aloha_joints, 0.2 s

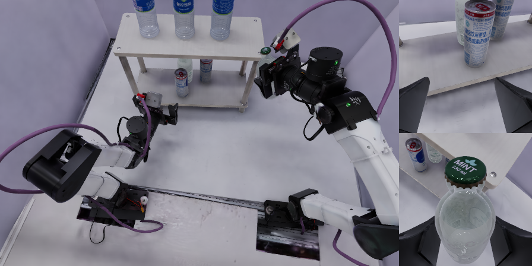R joints 25 66 76 -31 -9 -14, 314 -135 340, 77 53 -35, 61 -76 19, 56. L joints -28 79 11 68 -12 0, 334 179 136, 97 -24 0, -24 -97 1, 88. Camera -138 25 828, 46 2 -89, 8 -100 2
[-0.484, 1.371, 0.191, 1.188, -0.218, -0.006, 1.00, 0.435, 1.159, 1.329, -0.539, -0.163, -0.253, 0.64]

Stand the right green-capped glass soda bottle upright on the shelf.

[-0.484, 1.371, 0.191, 1.188, -0.218, -0.006, 1.00, 0.446, 1.168, 1.372, -0.413, -0.060, -0.139, 0.40]
